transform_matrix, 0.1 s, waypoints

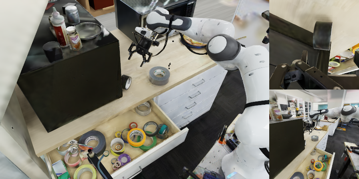R 746 -110 154, 4 61 -79, -96 -21 -20, 80. Camera 85 558 935, 48 -48 -74, -71 -71 0
matrix: 0.288 -0.957 0.038 0.746 -0.768 -0.207 0.606 -0.110 -0.572 -0.204 -0.795 0.154; gripper: 0.080

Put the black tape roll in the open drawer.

matrix: 0.292 -0.955 0.044 0.757 -0.766 -0.206 0.609 -0.080 -0.573 -0.212 -0.792 0.112; gripper: 0.079
